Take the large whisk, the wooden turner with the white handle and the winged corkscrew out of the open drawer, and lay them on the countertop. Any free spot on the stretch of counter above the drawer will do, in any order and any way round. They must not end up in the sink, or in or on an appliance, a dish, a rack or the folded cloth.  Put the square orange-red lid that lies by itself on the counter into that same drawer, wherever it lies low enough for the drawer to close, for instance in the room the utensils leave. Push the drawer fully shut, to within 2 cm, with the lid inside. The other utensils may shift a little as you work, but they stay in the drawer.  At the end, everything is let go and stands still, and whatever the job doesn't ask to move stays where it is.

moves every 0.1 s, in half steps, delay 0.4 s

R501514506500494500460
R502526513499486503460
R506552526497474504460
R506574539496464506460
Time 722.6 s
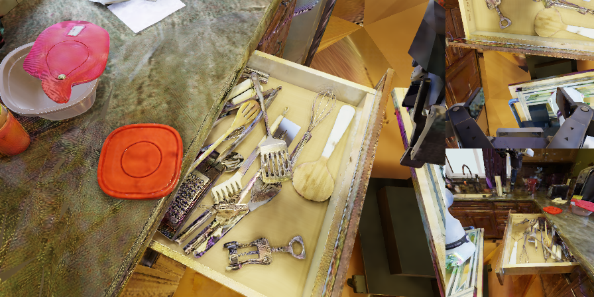C563 R560579292517597483535510593090e668500309

R504566536498470505469
R506572539499468507479
R504576540499462507489
R503566534500466509500
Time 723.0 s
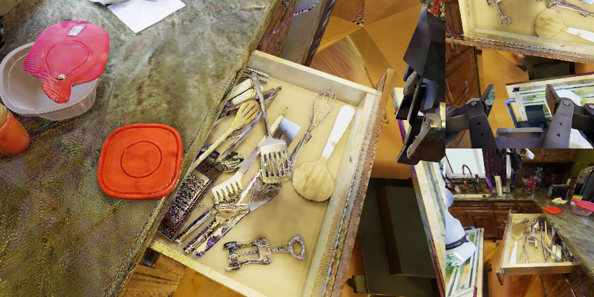C563 R561583293519597483526512596058e667500309

R505572538498464510500
R507578541498460510500
R507566537499464507500
R507572539499462507500
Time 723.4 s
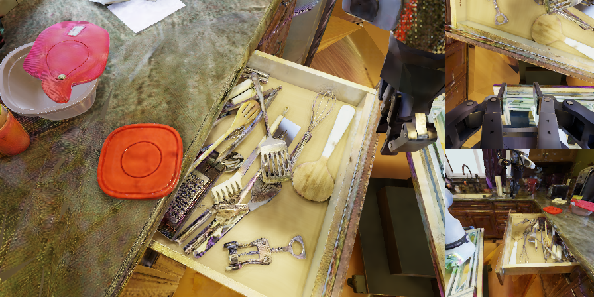C563 R562594298519597485510514599037e666500310

R504578540498460510500
R504568536498466510500
R506574539499462507500
R507578541499460507500
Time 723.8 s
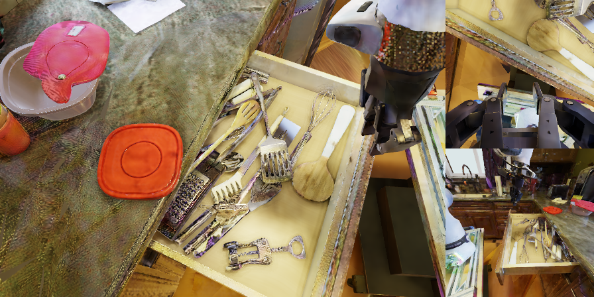C563 R563604303520597486493516598037e664500311

R504566536499464507500
R505572538497462508500
R504576540498460510500
R502566537500464509500
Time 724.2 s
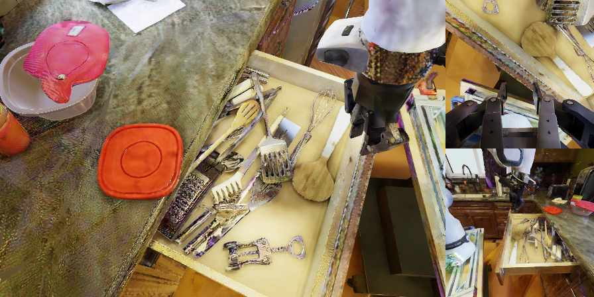C563 R564614308519597488475517595037e661500312

R506572539499462507500
R504576540497458508500
R504566536499464507500
R503572539499462507500
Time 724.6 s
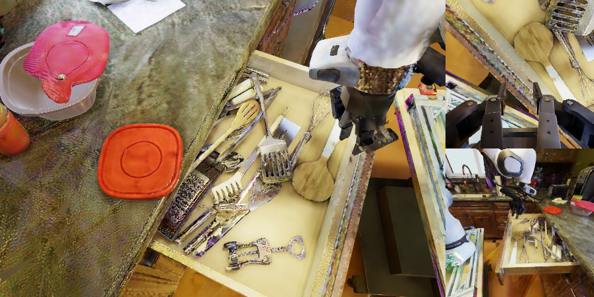C563 R565626314519598489456518588037e656499313

R504578540498460510500
R501566535499464507500
R506572539499462507500
R505576542499460507500
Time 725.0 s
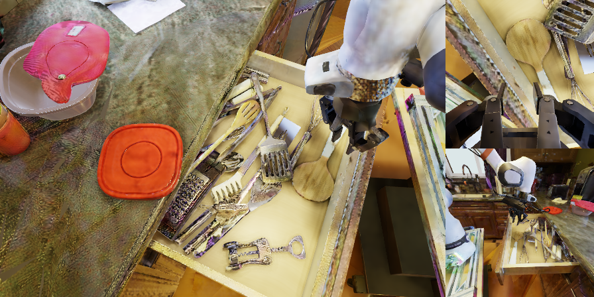C563 R566634318518598490443519580037e650500314

R502566537499464507500
R505568538499464507500
R503564534499466507500
R501558530499468507500
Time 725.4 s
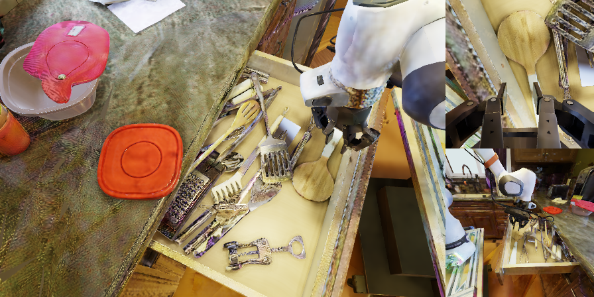C563 R566644323517598491429518568037e643500315

R503552525499476507500
R502546519498482505500
R503538512498488505500
R502526508498492505500
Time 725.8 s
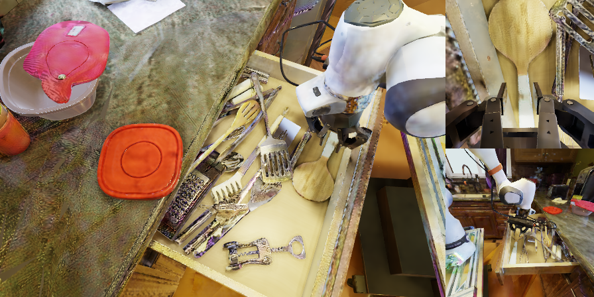C563 R567655328516598494417517554037e634502316

R501520506498496505500
R502518504498498505500
R501518502
R503520501
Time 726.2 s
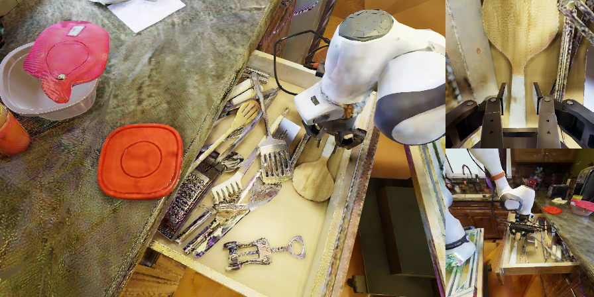C563 R568660330516598495414517549037e629504316

R503520501
R502518499
R500512500
R499506498
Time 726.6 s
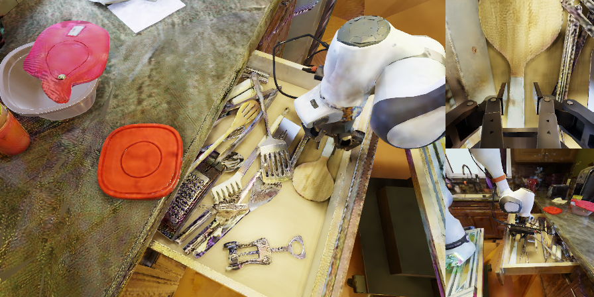C563 R568663330516599495414517548037e626505316

R497502499
R496500497
R496500497
hold
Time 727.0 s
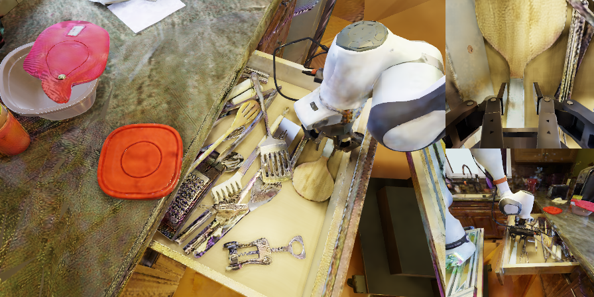C563 R569665330516599495414517548037e624505316

hold
hold
hold
hold
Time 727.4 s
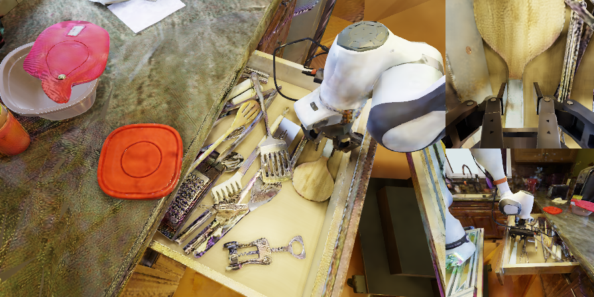C563 R568665330515599494413516548037e624505316

hold
hold
hold
hold
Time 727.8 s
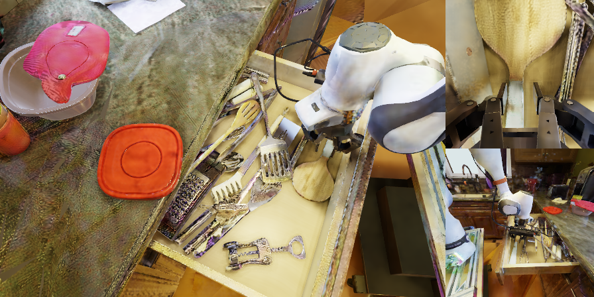C563 R569665330514599494413515548037e624505316

hold
R502504499
R504512498
R505520497500498500500
R505522497
R504524500
R503524501
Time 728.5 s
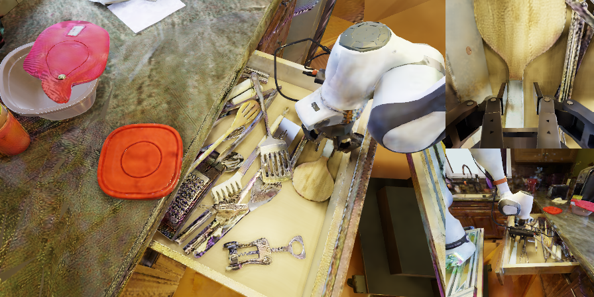C563 R569665330514599494413515548037e624506316

R501522502
R501522502
R501522502501500502500
R501522502502500504500
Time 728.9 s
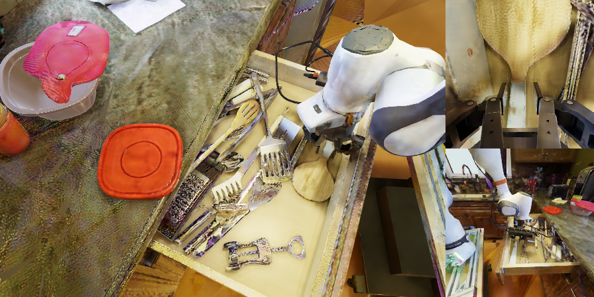C563 R570667329514599494413515547037e623506316

R503524501504500505500
R505522502504500505500
R506522499503500501464
R508520498502500499464
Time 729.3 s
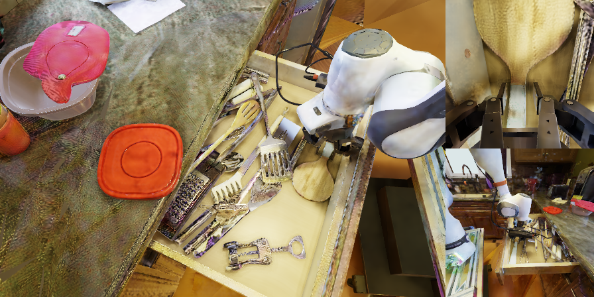C563 R569668329512599494413514547037e622506316

R510520497501500497466
R513520498500498496477
R513520498500498496479
R513520498500498496479
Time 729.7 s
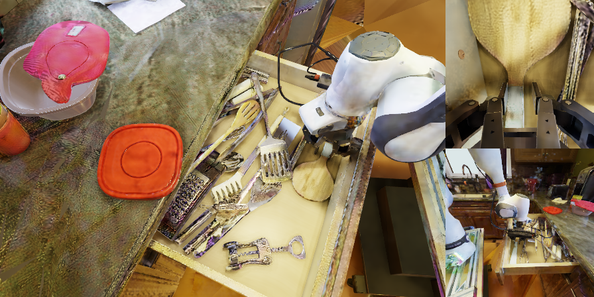C563 R568669330508600496412510547024e621507316

R513520498500500496479
R513520498
R513520498
R513520498
R513520498
R513520498
R513518498
R513516498
R513516498
R500500500500500500490
hold
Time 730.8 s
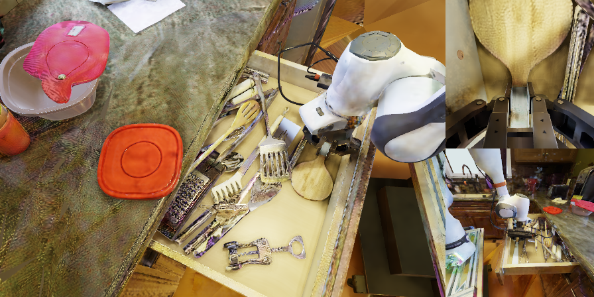C563 R568669330508600495412509547021e622506316

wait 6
R504478498
R505456497
R504418498
R506382499
R486364513
R467356525
R435366545
R410382561503504496490
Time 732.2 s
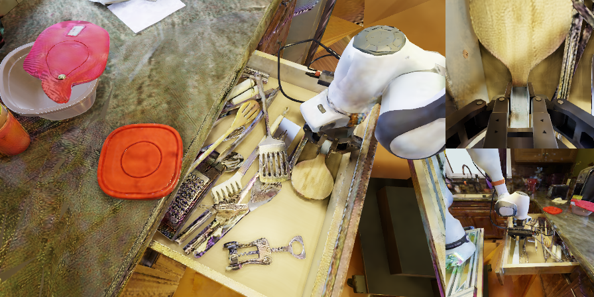C563 R567663330508600495412509546021e629504316

R392396572504504494490
R385410580505502491490
R380418582504500489490
R377424586506498488490
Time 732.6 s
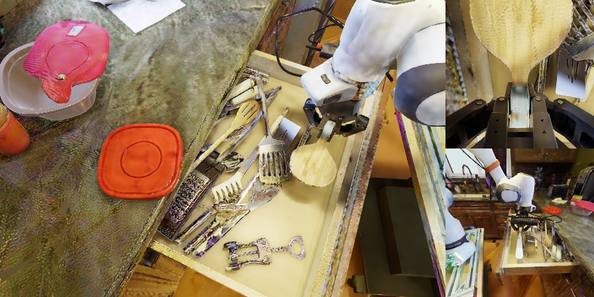C563 R559643333505600494412507546021e642501316

R385444580506498488490
R394462571503498488490
R402476565503500488490
R424490550501500488490
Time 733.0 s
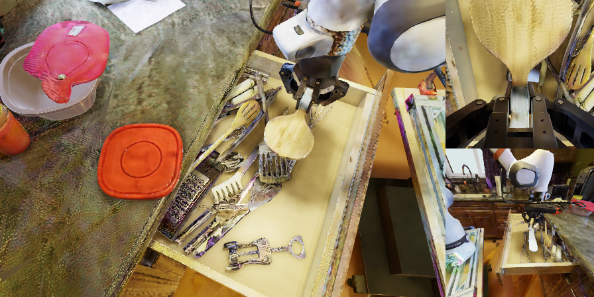C563 R543627342503600494412506548021e640501317

R423498548501500488490
R419502548500500491490
R410502552500500491490
R424504545500500491490
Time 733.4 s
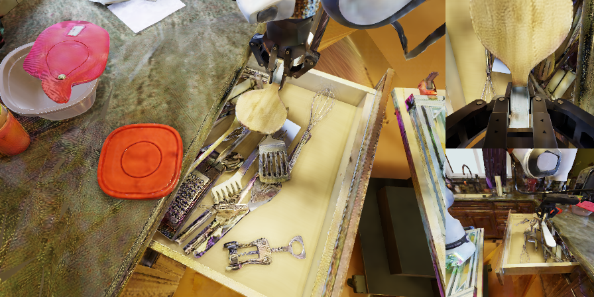C563 R528620351504600495412506547021e629504319

R421508547500500491490
R416512547500500491490
R413512549500500491490
R426512540500500491490
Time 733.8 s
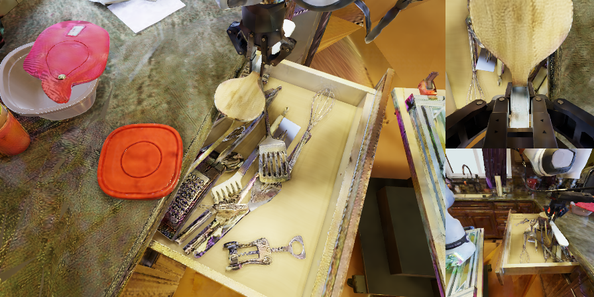C563 R519618356504600496412506547021e621507320

R435522536500500491490
R443526530500500491490
R450528524500500491490
R464534517500500491490
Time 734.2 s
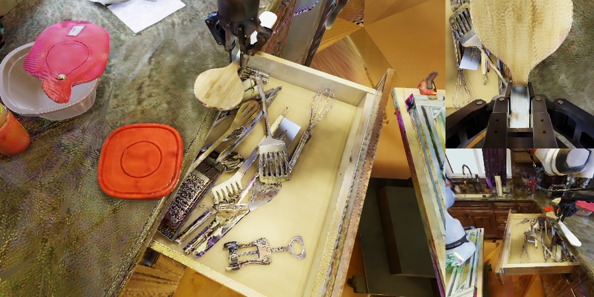C563 R508618362504600496412506547021e612513322

R476536509498500492490
R486536502498500492490
R491532500498500492490
R493524499499500494490
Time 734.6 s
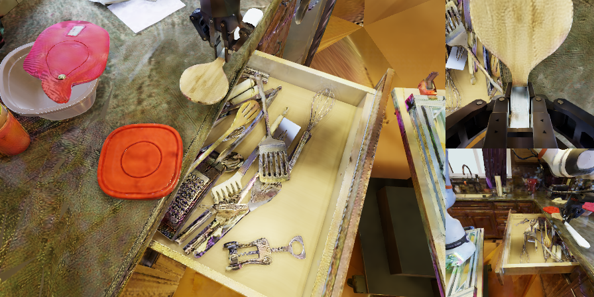C563 R502621366505600496412506547021e605517324

R493524499
R491524500
R491528500
R491526500
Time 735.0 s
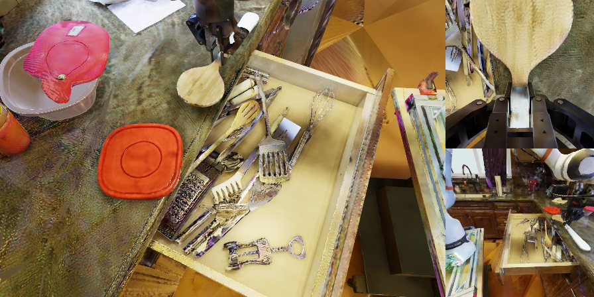C563 R501624366506600495412508547021e603520325

R489522501
R489518501501500497519
R487514502501500497519
R487514502501500497519
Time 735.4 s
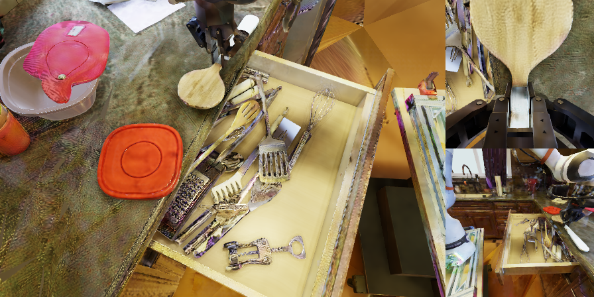C563 R502626366507600495412509547021e602520325

R488514503501500497511
R490514503
R494512501
R498508501
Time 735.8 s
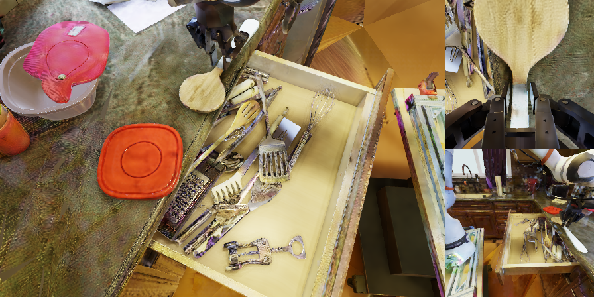C563 R501626366507600495412509547038e601521325

hold
R504496498
R505496497
R505496497
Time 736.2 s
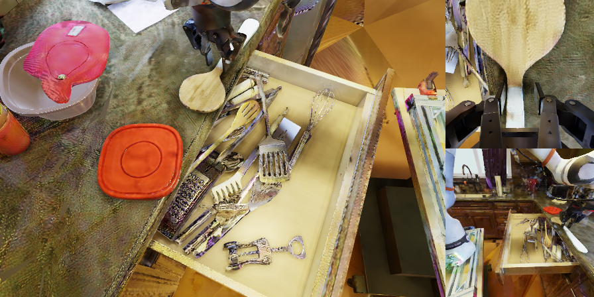C563 R500628367508600495412509547040e600522325

R505496497
R504496498
R504498498
R504498500
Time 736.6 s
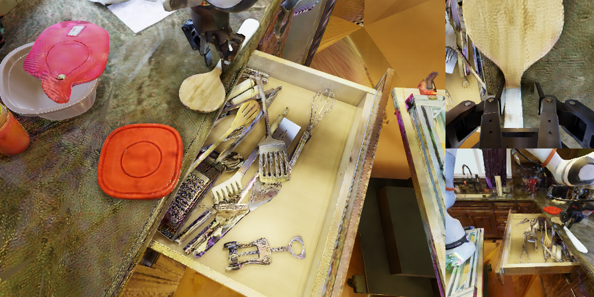C563 R500628367508600495412509547040e599523325

R503498501
hold
hold
hold
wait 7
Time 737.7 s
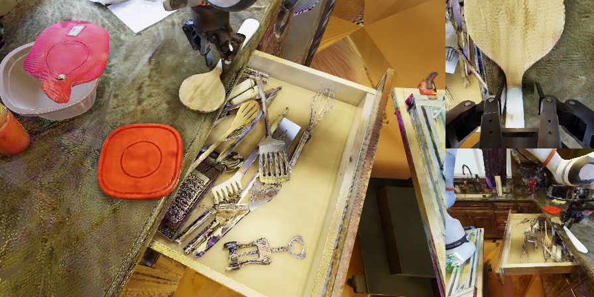C563 R500628367508600495412510547040e600522325

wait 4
R504482498
R504462498
R518448496
R530440494
R557456488504502503500
R583478484
R589496482505502502500
R592508480506502504500
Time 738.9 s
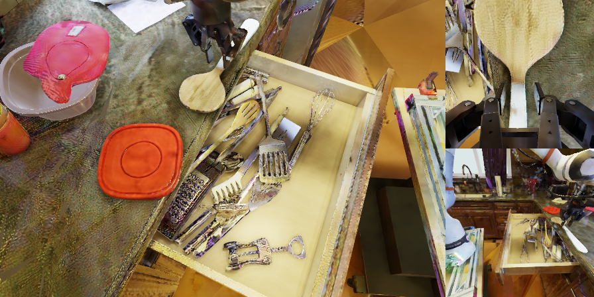C563 R501622366508599494412510547040e603520325

R593516477508502507500
R597520475508502507500
R575514480508500507500
R573520481508500507500
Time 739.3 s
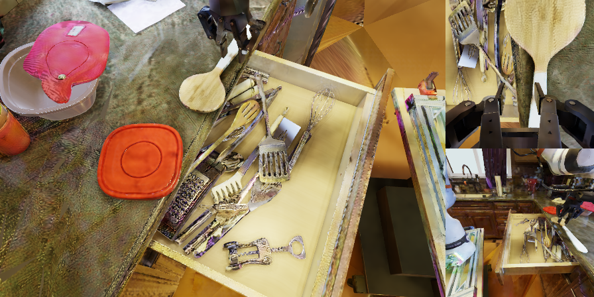C563 R512619363509599493413511549040e611513323

R574526482509500509500
R581534483509502509500
R563528488508500507500
R563534488508500507500
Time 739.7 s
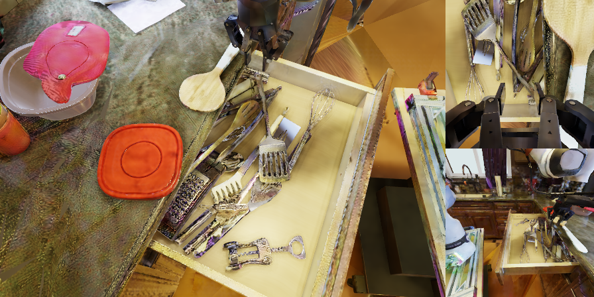C563 R524621360508599494414510550040e621508321

R560538487509500509500
R565550487509502509500
R551538491507500510500
R551540491507500510500
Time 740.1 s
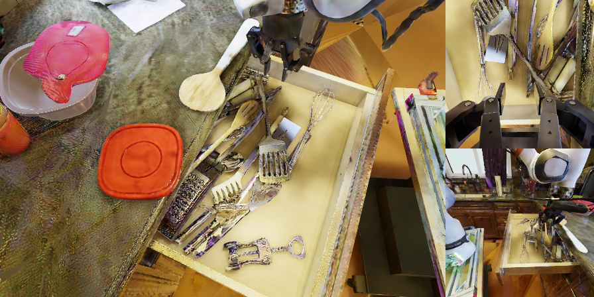C563 R535627357507600495414509551040e628504320

R554542492507500510500
R560550491507502510500
R548538493506502508500
R544534494508500507500
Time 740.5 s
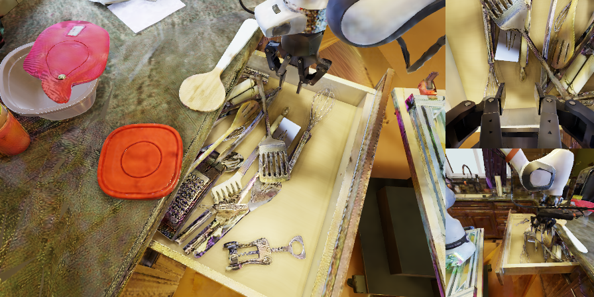C563 R544634354506600496415507552040e633503320

R536528496509500509500
R532526498507500510500
R530524499506500508500
R525520501506500508500
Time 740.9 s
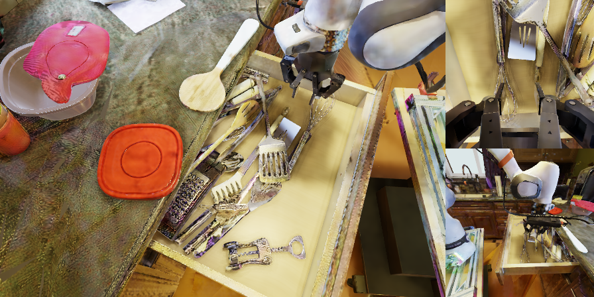C563 R553642352505600497416506553040e636502319

R513512505506500508500
R510508506506500508500
R506504508506500508500
R506504508505500506500
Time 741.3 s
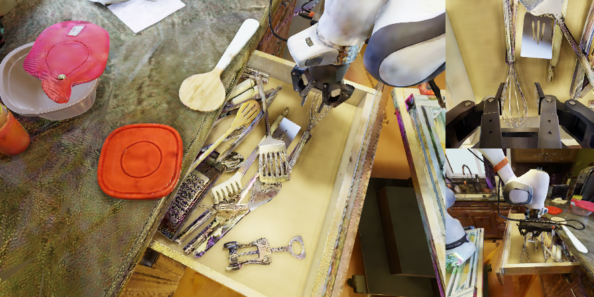C563 R559647350504600498416504554040e637502319

R506504508505500506500
R504504509505500506500
R503504510506498508500
R498500510506498508500
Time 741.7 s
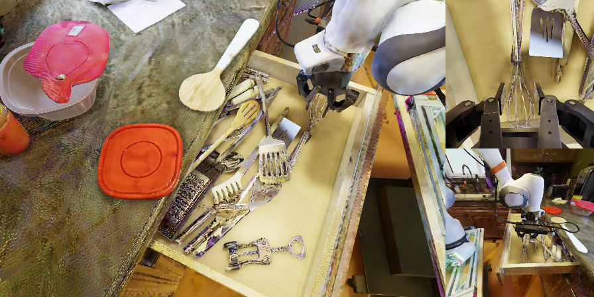C563 R561649349503600498416504554040e637502319

R494498512505498506500
R493494512505498506500
R491492513505498506500
R491492513505498506500
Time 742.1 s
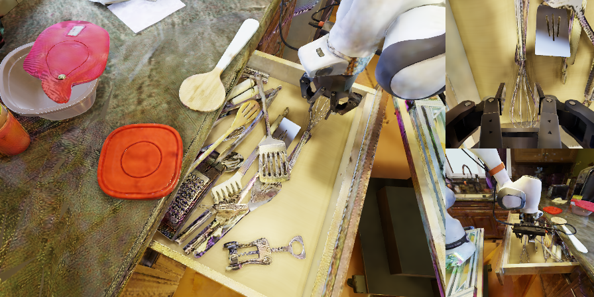C563 R563650349503600498416503554040e637502319

R491492513505500506500
R494494510503500505500
R495496504
hold
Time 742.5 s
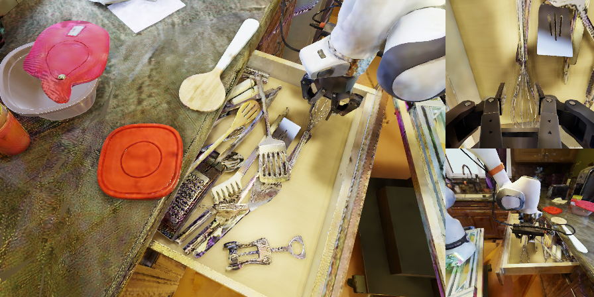C563 R563650349502600499416502554040e638501319

hold
hold
hold
hold
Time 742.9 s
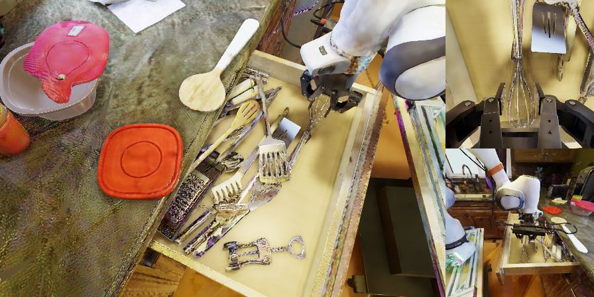C563 R562649351500600500416500555040e638501319

hold
hold
hold
hold
R499522503500498500500
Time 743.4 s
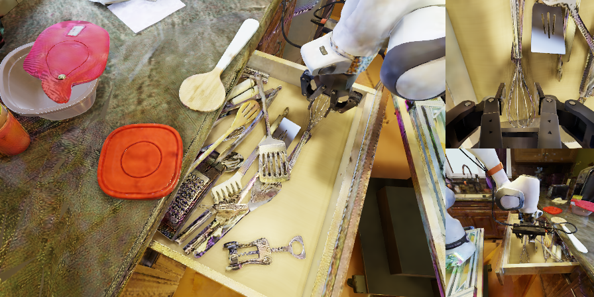C563 R562649350500600500416500554040e638501319

R500544504500496500500
R501562506500494500500
R501572506499494498500
R498572505499494498500
R495558504
R492548502
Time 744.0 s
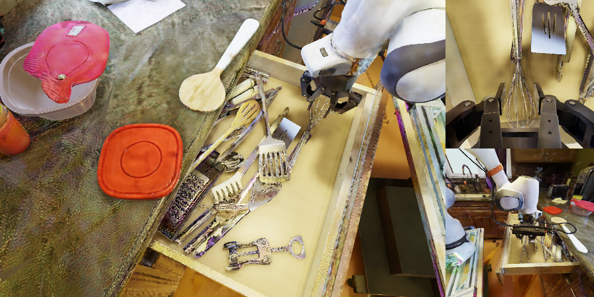C563 R563652350499600501415499553040e636502319

R489540501
R488534499
R487528500
R487528500
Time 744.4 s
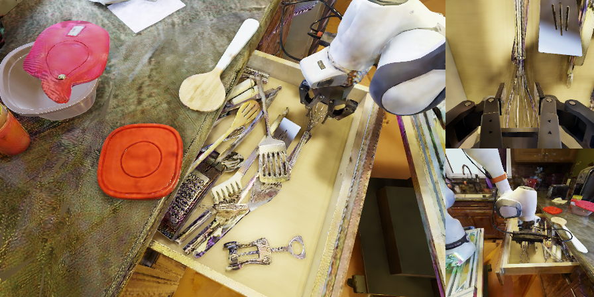C563 R564660351500600501414499551040e628504320

R487528500
R487530502
R487530502
R488526503
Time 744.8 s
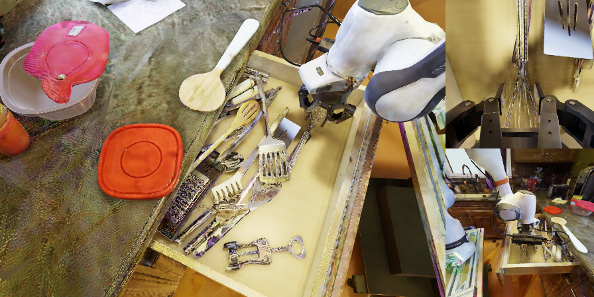C563 R564663351500600501414499551040e625506321

R489520505
R487516506
R487512506
R488510503497500499460
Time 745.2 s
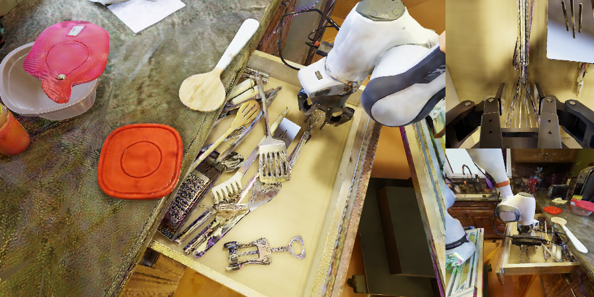C563 R564665350500600501414499551040e623507321

R488512503497500499460
R490512503497500499463
R495510503499500498473
R498508501499500498478
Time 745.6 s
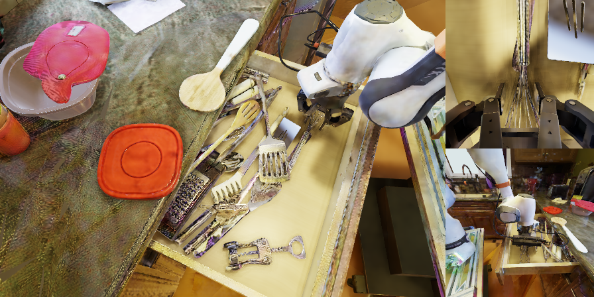C563 R564666351500600501414499551037e622507321

R504508498499500498479
R505508497499500498479
R505508497
R505508497
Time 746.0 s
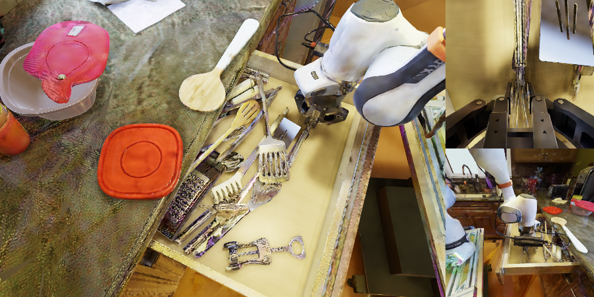C563 R562666351499600501414499551022e621507321

R505508497
R505508497
R505508497
R505508497
R505508497
R505508497
R505508497
R505508497
R505508497
R505508497
R516502492499494498490
R529498486499486498490
R538484482499482498490
R546470480499480498490
R544436481499486498490
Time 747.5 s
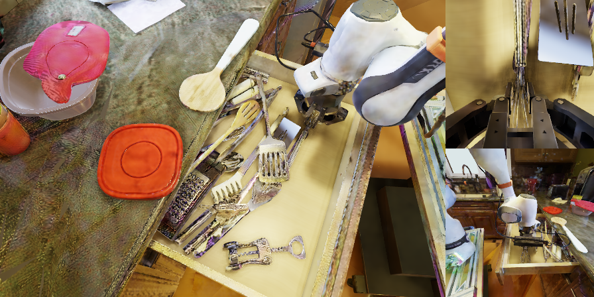C563 R562666351499600501413499550021e621507321

R535402485499490498490
R507368497
R486348502
R454348515
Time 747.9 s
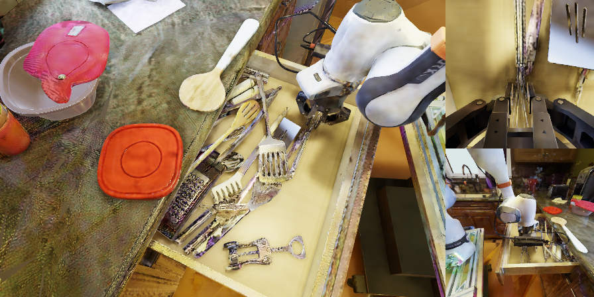C563 R565664350500600501409500542021e626505321

R432358529
R414374539
R405388548503504496490
R400398550504504494490
